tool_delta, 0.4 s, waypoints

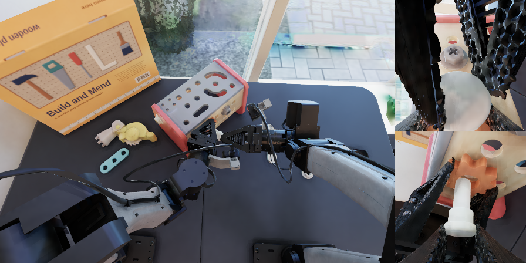R 63 489 186, -97 21 15, 24 93 27, 25. L 24 498 222, 32 16 93, 4 98 -19, 47. Camera 614, -2 92 39, 100 3 0

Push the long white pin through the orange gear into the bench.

R506505506499500500475 L500501500500500500456
